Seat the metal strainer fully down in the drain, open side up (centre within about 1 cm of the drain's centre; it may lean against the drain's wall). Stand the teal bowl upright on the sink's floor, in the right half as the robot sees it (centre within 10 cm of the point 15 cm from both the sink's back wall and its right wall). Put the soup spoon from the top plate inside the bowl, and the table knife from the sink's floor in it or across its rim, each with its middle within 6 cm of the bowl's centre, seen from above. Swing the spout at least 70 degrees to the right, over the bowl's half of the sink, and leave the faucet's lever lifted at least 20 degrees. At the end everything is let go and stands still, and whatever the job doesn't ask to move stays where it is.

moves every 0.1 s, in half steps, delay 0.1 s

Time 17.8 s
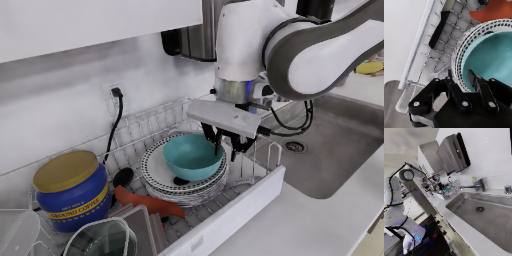C532 R518593354490599507413487548037e632486321

R476536500
R478520500
R478510500
R478508502500500504467
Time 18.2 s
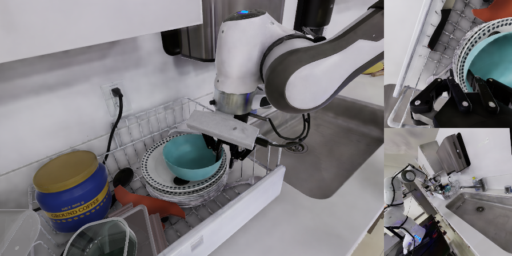C532 R517598354490599507413487548034e631488322

R482508503500500504467
R484508503498500502470
R488506503498500502481
R492502501500500500491
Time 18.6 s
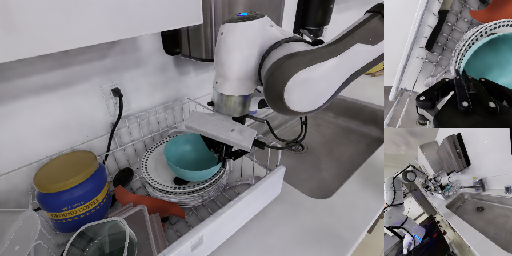C532 R515599354488599507414486548008e630489323

R500504500500498500495
R504508496498498498495
R504508496
R504490496
